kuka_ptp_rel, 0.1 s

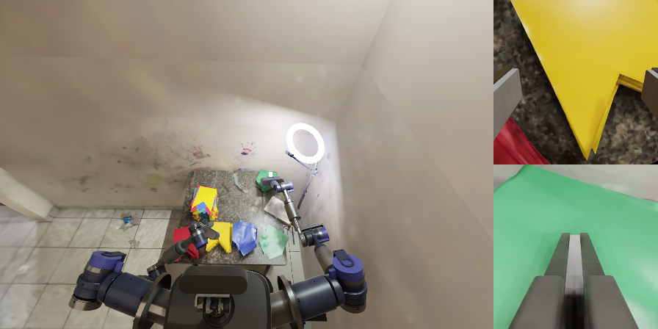R joints 140 -80 -95 -39 8 39 6, 836 -255 53, 76 10 -64, 13 -99 0, 0. L joints 68 99 -46 -111 2 117 -34, 356 133 132, 29 -11 -95, -44 -90 -3, 68. Camera -96 -66 1356, 63 -1 -78, 1 -100 2

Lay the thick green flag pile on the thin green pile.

R: PTP_REL {A1 -0.52, A2 -0.24, A3 0.01, A4 -1.12, A5 -0.59, A6 0.57, A7 0.58}
L: GRIP(67.3)
